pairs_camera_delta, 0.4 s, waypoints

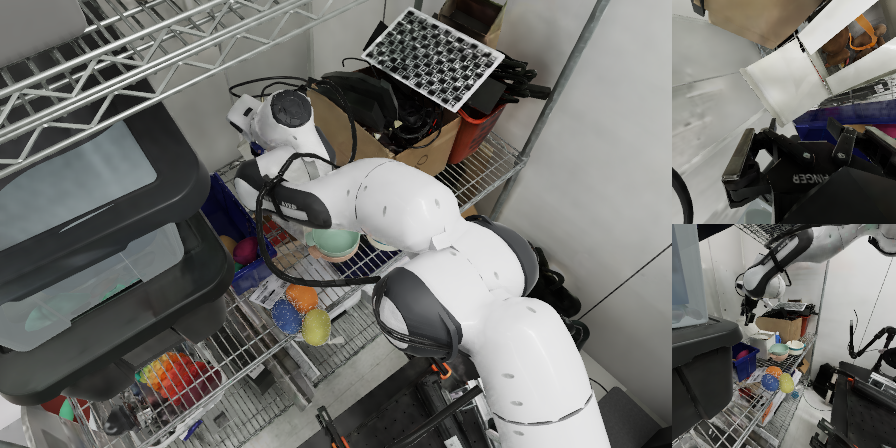R -191 -160 1116, -34 9 94, 17 99 -3, 88. Camera 1098, 1 -53 -85

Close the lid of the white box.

position x=-20 y=-4 z=+5 rotation rx=+5.6 ry=-1.6 rz=-8.2 grip=+1
